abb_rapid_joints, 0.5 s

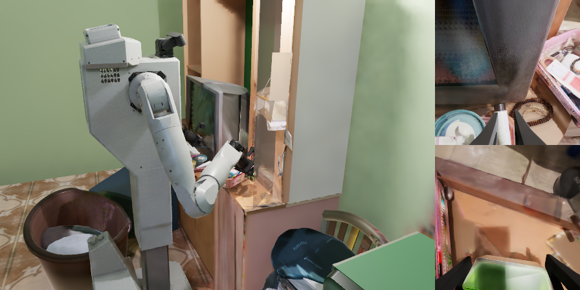R joints -10 -32 42 114 -69 -50 -49, 504 -50 88, 57 21 -79, 33 -95 -1, 70. L joints -36 45 -10 -138 51 26 -43, 369 256 151, 81 2 -58, 1 -100 -1, 15. Camera -298 -1634 888, 34 87 -34, 93 -36 0
T_ROB_R: MoveAbsJ [-10.1,-32.3,41.8,114.2,-68.5,-49.9,-49.4], vmax, fine, tool0;
T_ROB_R: g_MoveTo 69.6;
T_ROB_L: MoveAbsJ [-35.9,45.2,-9.5,-137.9,50.5,26.4,-42.6], vmax, fine, tool0;
T_ROB_L: g_MoveTo 15.1;

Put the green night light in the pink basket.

T_ROB_R: MoveAbsJ [-11.9,-35.2,50.3,122.0,-70.5,-49.1,-52.7], vmax, fine, tool0;
T_ROB_R: g_MoveTo 63.4;
T_ROB_L: g_MoveTo 16.4;
